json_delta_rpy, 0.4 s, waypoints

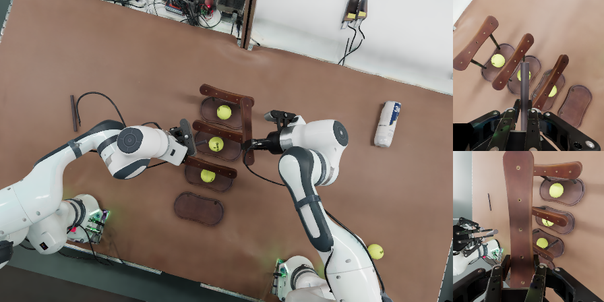R 461 -127 406, -22 58 -79, 23 -75 -62, 41. L 402 96 342, 11 -28 -95, -86 -51 5, 14. Camera 367 -64 1436, 6 1 -100, 28 -96 1

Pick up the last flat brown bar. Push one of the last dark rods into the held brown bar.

{"right": {"position": {"x": 13.8, "y": 30.8, "z": 9.5}, "rotation": {"roll": 2.2, "pitch": -0.9, "yaw": 2.4}, "grip": 0.01}, "left": {"position": {"x": 16.5, "y": -87.4, "z": 32.9}, "rotation": {"roll": -0.3, "pitch": -2.6, "yaw": -8.5}, "grip": 0.00}}
